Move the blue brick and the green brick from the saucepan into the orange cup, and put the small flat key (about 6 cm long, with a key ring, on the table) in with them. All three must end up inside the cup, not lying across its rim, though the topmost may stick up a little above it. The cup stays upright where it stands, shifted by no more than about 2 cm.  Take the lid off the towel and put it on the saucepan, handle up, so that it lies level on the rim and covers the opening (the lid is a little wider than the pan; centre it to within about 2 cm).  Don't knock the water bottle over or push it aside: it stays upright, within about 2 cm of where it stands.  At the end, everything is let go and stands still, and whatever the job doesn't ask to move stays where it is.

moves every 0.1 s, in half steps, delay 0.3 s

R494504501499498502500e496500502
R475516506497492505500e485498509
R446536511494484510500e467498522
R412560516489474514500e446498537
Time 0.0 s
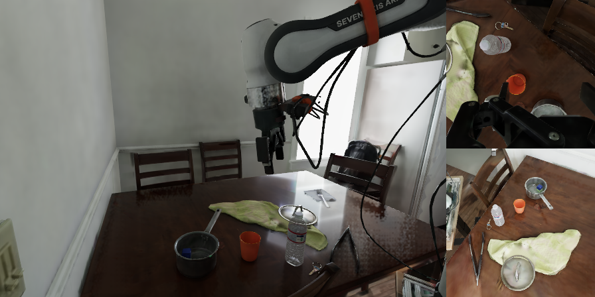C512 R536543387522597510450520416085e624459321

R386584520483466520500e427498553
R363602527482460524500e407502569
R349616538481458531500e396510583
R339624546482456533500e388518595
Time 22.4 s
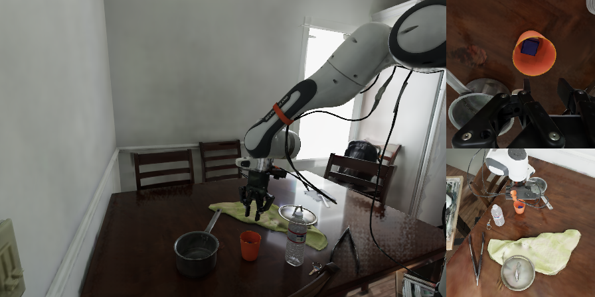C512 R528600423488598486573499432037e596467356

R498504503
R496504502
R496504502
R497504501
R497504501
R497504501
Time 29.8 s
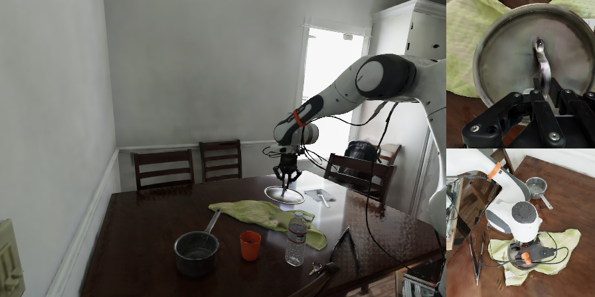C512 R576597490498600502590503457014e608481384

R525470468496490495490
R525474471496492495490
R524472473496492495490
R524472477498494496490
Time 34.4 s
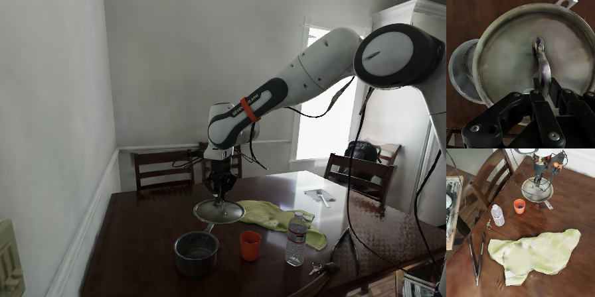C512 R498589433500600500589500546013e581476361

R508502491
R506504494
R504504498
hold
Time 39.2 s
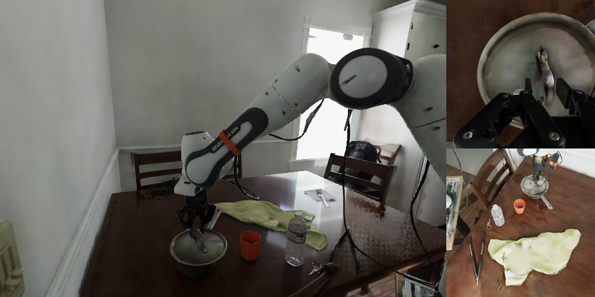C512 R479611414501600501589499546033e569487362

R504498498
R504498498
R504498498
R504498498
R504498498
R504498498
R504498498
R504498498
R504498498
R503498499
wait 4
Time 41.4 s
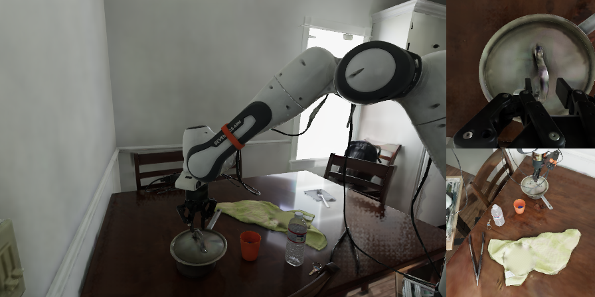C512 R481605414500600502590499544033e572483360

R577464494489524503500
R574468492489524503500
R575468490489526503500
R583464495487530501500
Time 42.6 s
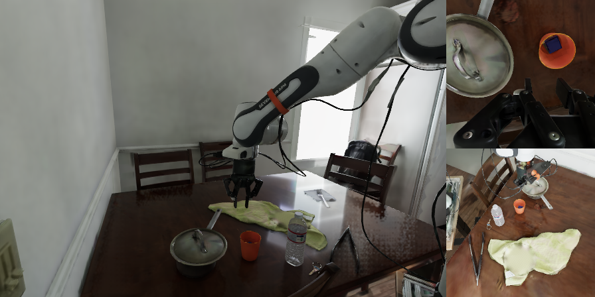C512 R518588421496600492599505510033e596466352

R567476490491524504500
R570476490490524505500
R574478487490526505500
R582478485490528505500
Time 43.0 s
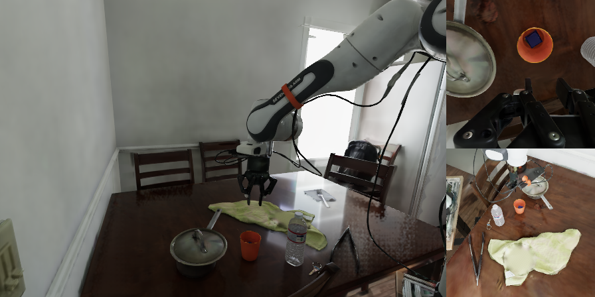C512 R530585421494599490600506498033e602463348

R567482488491522504500
R568482486491524504500
R572482484490524505500
R581482484490528505500
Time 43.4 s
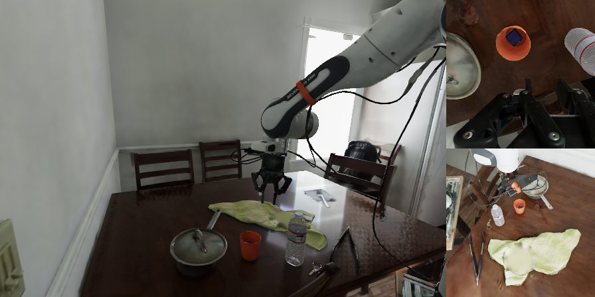C512 R542584420492599487599506488033e608461344

R564484488491524506500
R567482488491524506500
R571482485491526506500
R581482484490528505500
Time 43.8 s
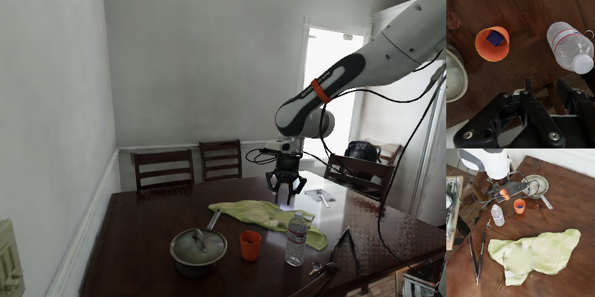C512 R554583419490598485597506478033e614460340

R562482487491524506500
R564484488491526506500
R568486489491528506500
R578490488491530506500
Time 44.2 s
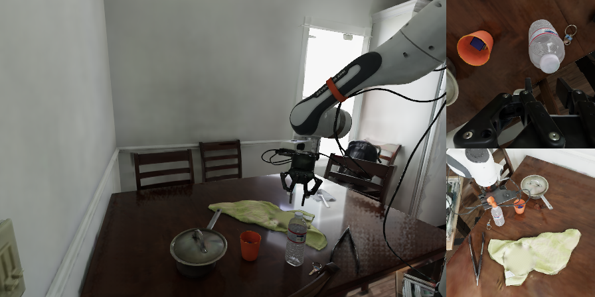C512 R566583417487598483594506467033e619459335

R563488490491526506500
R564498488491528506500
R564508488490532505500
R567516488490536505500
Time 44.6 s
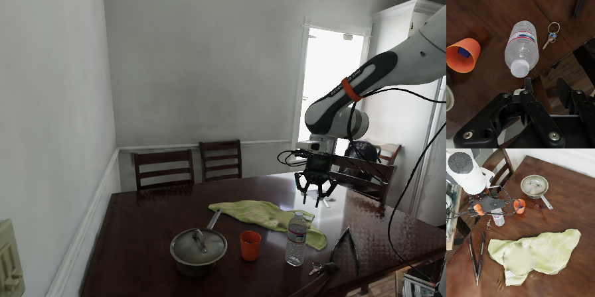C512 R577583416484597481590507457033e624459331

R561536489489540507500
R551552490489542507500
R538556496491540506500
R523570500492538505500
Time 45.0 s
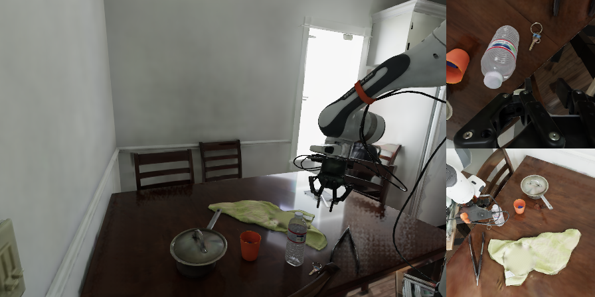C512 R588586413480596479583505445033e626459329

R511582505491538504500
R505594508489536503500
R504576512493528500500
R499578516493522500500
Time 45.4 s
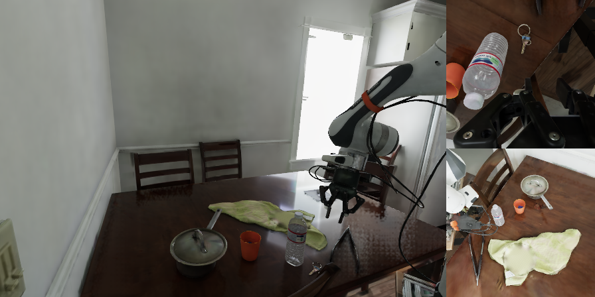C512 R594595409473594479572505431033e626459331

R494574517494520501500
R491572518496518502500
R494570517497516501500
R496558518498512499500
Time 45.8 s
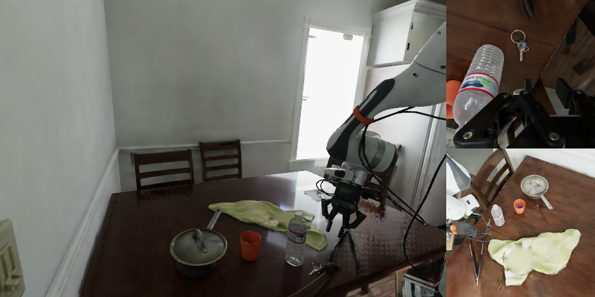C512 R594606407469593479560502420033e622460339

R496548521498510499500
R495540523500508500500
R495532527502508501500
R494530529502506501500
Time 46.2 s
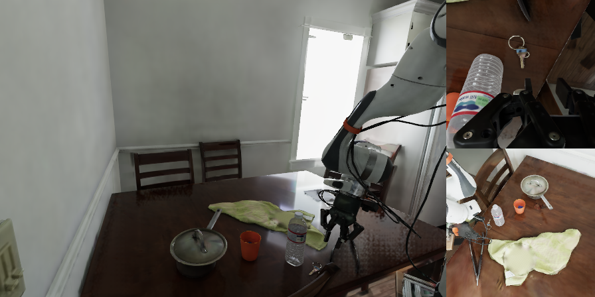C512 R593615406466592479554500416033e617461348

R493528531
R491528530502504501500
R491528530502504501500
R493524531
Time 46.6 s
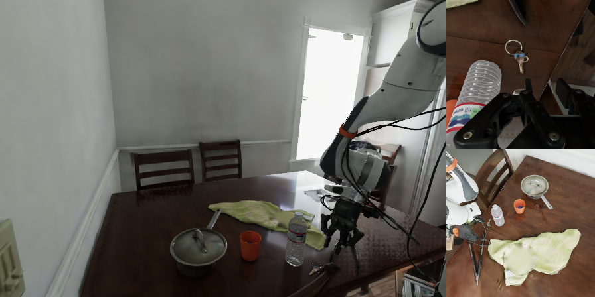C512 R593619405465591479550499413033e614462352

R494520529
R494514532
R494510532
R494508532
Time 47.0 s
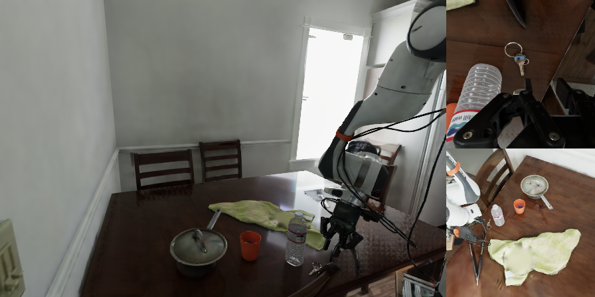C512 R592621405464591479548499412033e612463354

R494508529
R494508525
R498508515
R499506509
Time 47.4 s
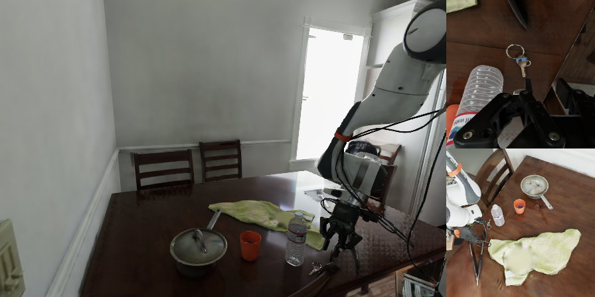C512 R592622406464591480548499412033e612464356

R501504503
hold
hold
R499496497
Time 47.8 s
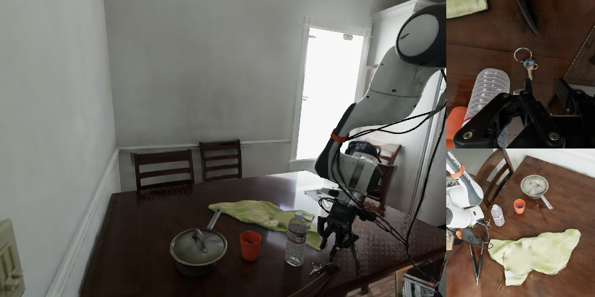C512 R591623409464591480548500412033e610465358

R499496497
R499496497
R499496497
R499496497
R499496497
R499496497
R490512496
R480530497
R474550496
R475564494
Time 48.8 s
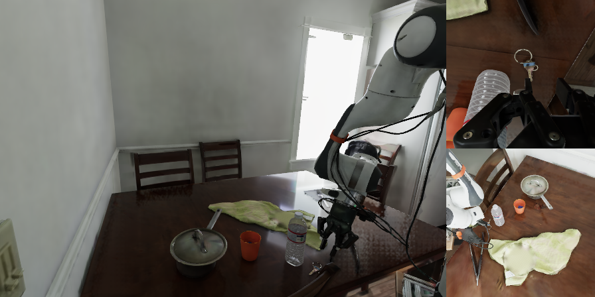C512 R591623409464591480548500412033e609465359

R479568496496500495500
R485560502496500495500
R487552509
R491544511
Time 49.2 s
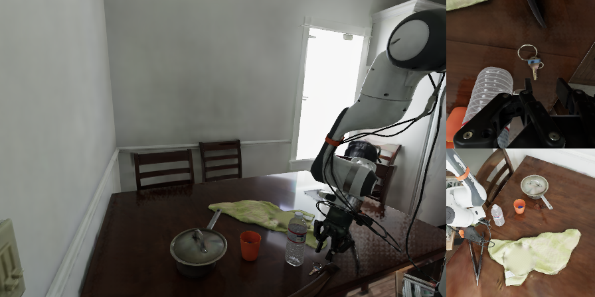C512 R587627408462591482547502412033e606467361

R493538512e488526542
R494532510e496522537
R495530508
R498530511
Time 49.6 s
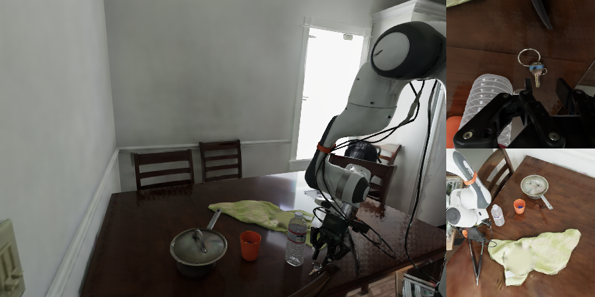C512 R585633407464591481547500412033e602470367

R501528510
R504528509
R504526509
R504522509
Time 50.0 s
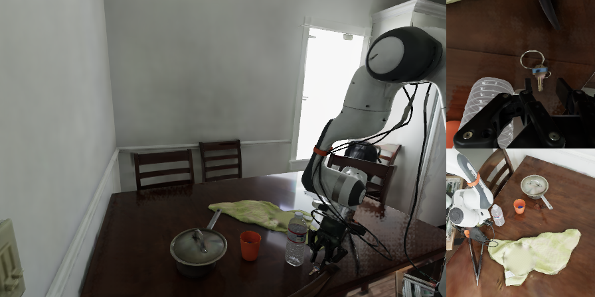C512 R583636407464592481547500412033e601472369

R504518509e509514527
R502516508e511512524
R502514508
R505512508
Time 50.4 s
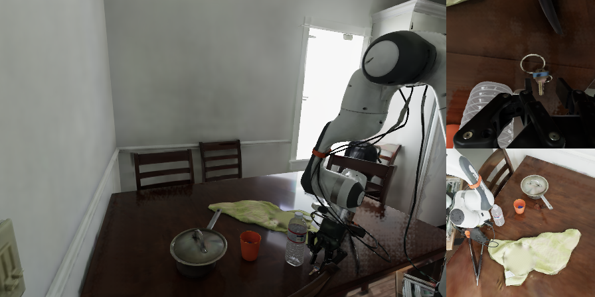C512 R583637407465592481547500412033e601473371

R504510505
R502506501
hold
hold
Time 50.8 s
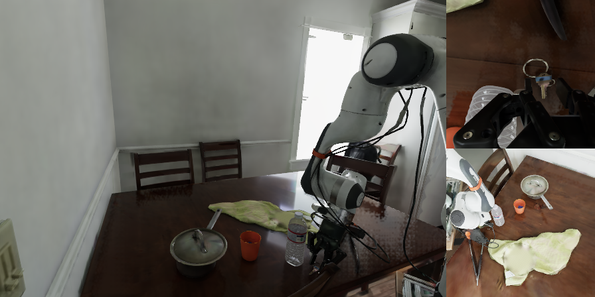C512 R584639408464591481546500411033e602474373

hold
hold
hold
hold
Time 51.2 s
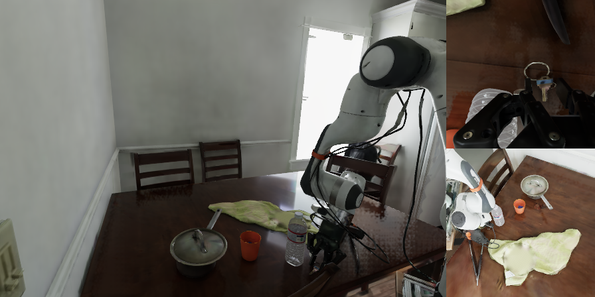C512 R584640408464591480547500412033e602475374

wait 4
R501496498500500500467
R501496498500500500467
R501498498500500500469
R499498497500502500479
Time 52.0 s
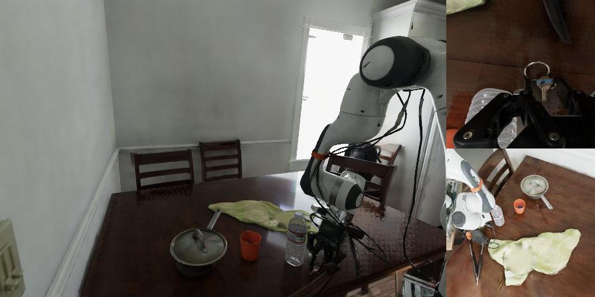C512 R584640408464591480548500412032e602475374

R499500497500500500483
R499500497500500500483
R499500497500500500483
hold
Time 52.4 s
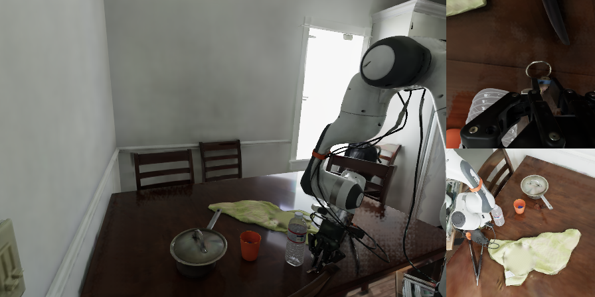C512 R584639409464591480548500412017e602475374

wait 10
R506474499
R513450499
R524408499
R532368501
R525338497
R518320490501502506490
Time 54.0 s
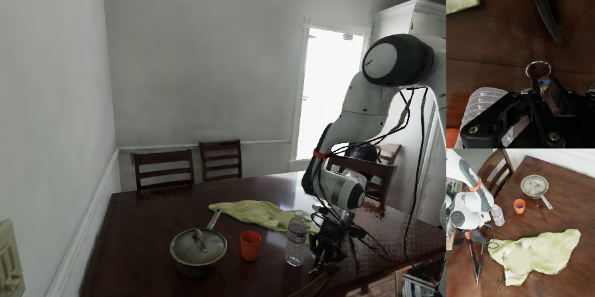C512 R585638407465592480548499412017e604473371

R506360487501502506490
R488362478508502495490
R476364473512500484490
R454358469520498472490
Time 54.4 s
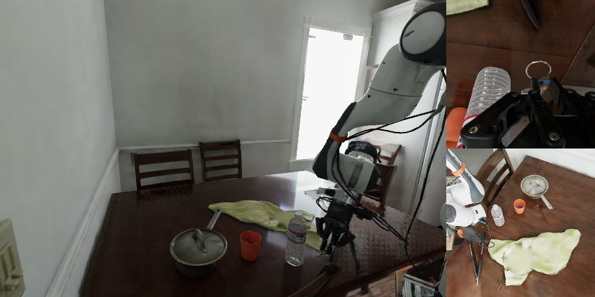C512 R590620409466592480548498413017e612464355

R434352466525496468490
R416364469528496463490
R409380472530496460490
R414416484527498460490
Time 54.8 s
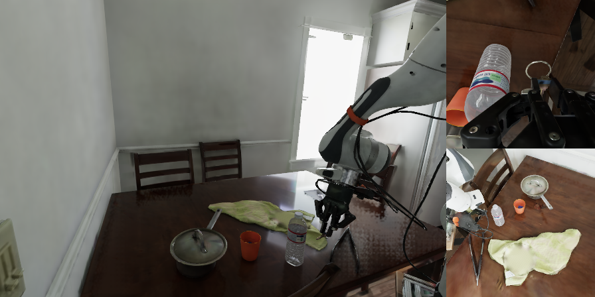C512 R585602406475596485549499413017e620459332

R416444495522498464490
R414462505518500467490
R438476513509500478490
R432486521508500479490
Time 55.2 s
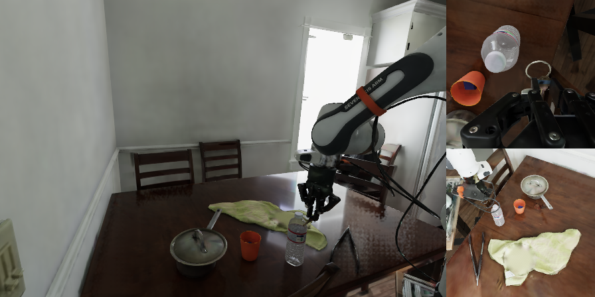C512 R570586402494600500552503415017e622461311

R426496527507500478490
R412504532509500475490
R424504528503500480490
R417510531503502480490
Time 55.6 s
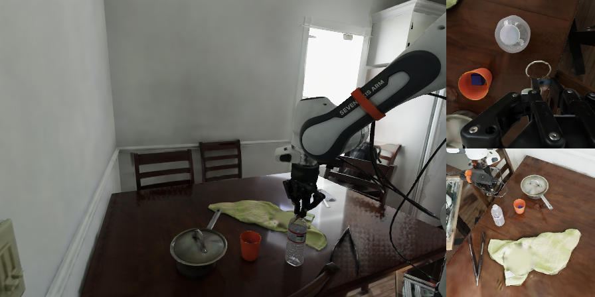C512 R560583401506599510554505416017e619461310

R416514537505502477490
R406518540509502475490
R418516533504502482490
R414520536504502482490
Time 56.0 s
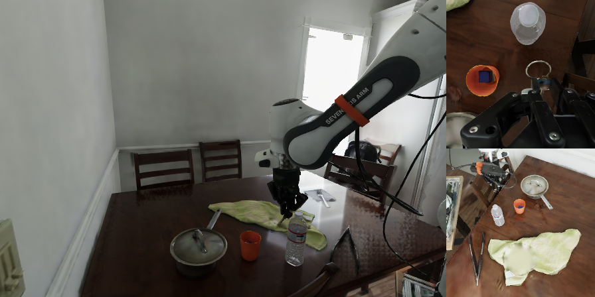C512 R550584402516597517556505417017e612460318

R414524543506502480490
R405528549510502476490
R419526543506504483490
R419532543506504483490
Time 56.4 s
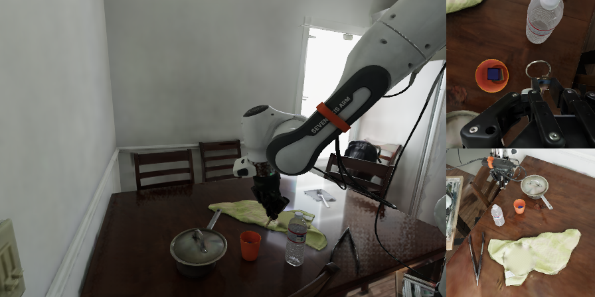C512 R540587404526594523558504418017e605461331

R427534544506504483490
R430532544509504482490
R434532541508504484490
R444528540507506485490
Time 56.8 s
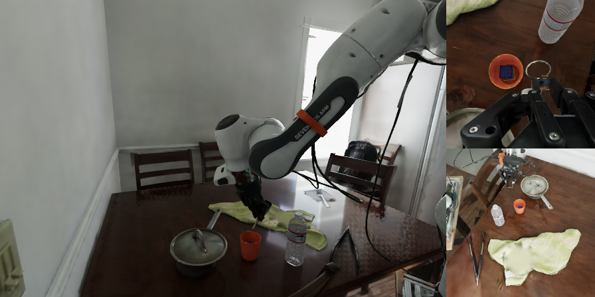C512 R530591407534589529559503420017e598464347

R462520538505506489490
R469516538505506489490
R475514536506504490490
R478512536506504490490
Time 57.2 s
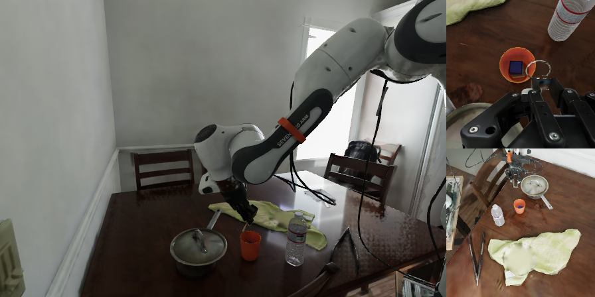C512 R522594409540586532560502420017e591470359

R477512533506504490490
R479512534506504490490
R478512536508504491490
R480512535507504493490
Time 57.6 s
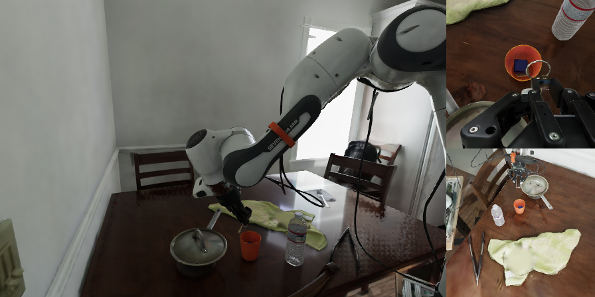C512 R519596411543584533560501420017e588474363

R485510531507504493490
R489506529504504493490
R493502526504504493490
R495500527505504496490
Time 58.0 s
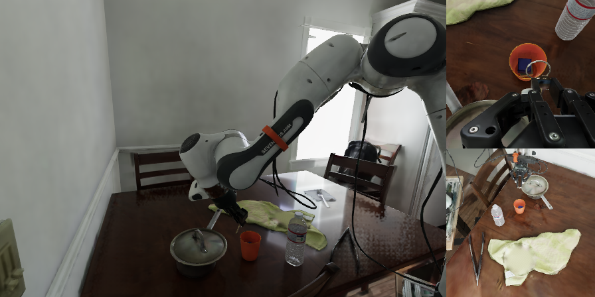C512 R517598412544583534560501420017e585476365

R497500527505504496490
R497500527505504496490
R496502521503504495490
R496504514
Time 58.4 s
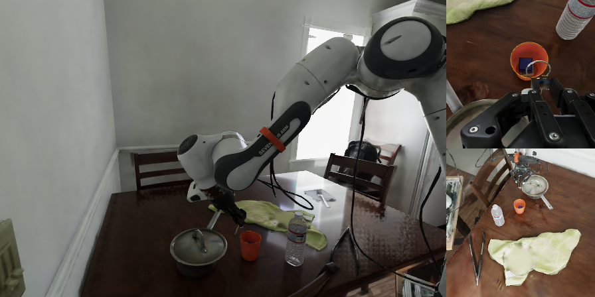C512 R516598412545582534560500420017e584477366

R496504507
hold
hold
R501496498
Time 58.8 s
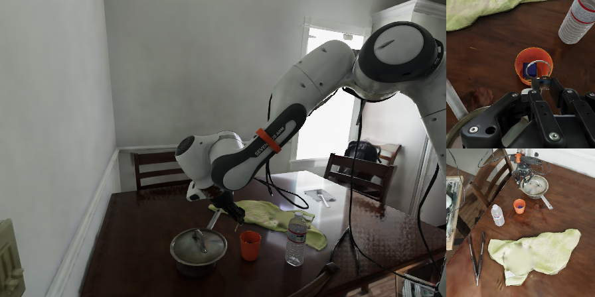C512 R516598415548581535559501419017e582479367

R501496498
R504496498
R504496498
R504496498
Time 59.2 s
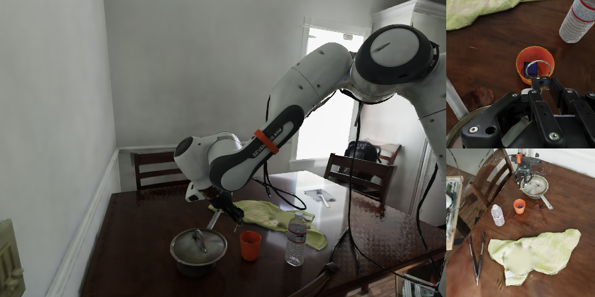C512 R516599416548581535558500419017e582480368

R504496498
R504496498
R504496498
R521508511
R537520523
R555538537
R564556545
R551548535
R534556521499498506490
R515564510499496506490
R503568502499496506490
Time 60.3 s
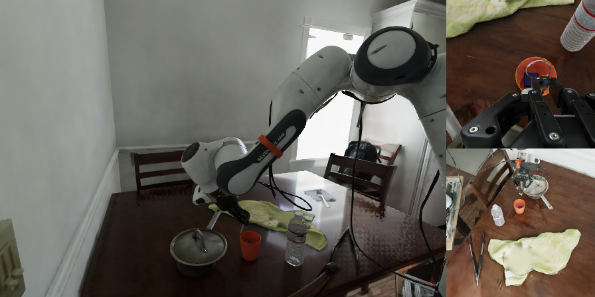C512 R522603420550579535558500418017e583480369

R498572499499498506490
R495568497
R492562497
R491546499
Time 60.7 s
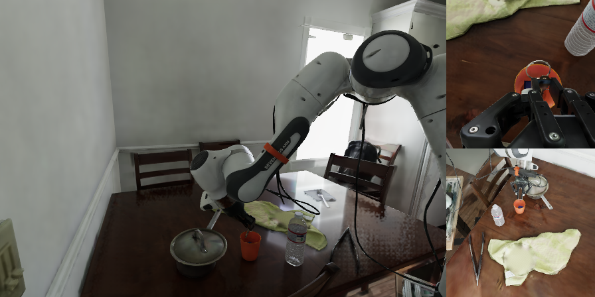C512 R526610423549580536558501419017e583481371

R489534498
R488522500
R487518501
R487516501498498503514
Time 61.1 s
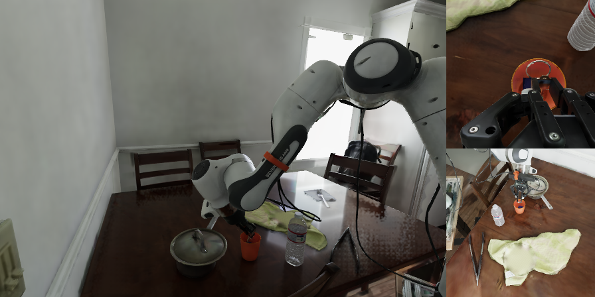C512 R527616422549580535558501419017e582484373

R489516503498498503509
R491516504498498503509
R493514503
R494510501
